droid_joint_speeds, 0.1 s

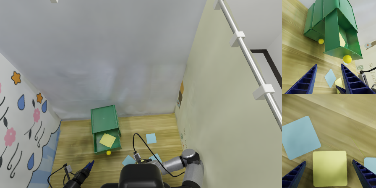R joints -55 -35 93 -122 -17 78 -7, 230 -27 23, 37 20 -91, 47 -88 0, 96. L joints 67 72 3 -134 53 -21 43, 226 293 198, 83 -35 -43, 13 -64 76, 51. Camera 67 -22 1368, 49 -2 -87, -3 -100 0

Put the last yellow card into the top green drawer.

[0.03, 0.02, 0.03, 0.09, 0.04, -0.08, 0.00, 0.06, 0.00, 0.00, 0.00, 0.00, 0.00, 0.00, 0.00, 0.50]
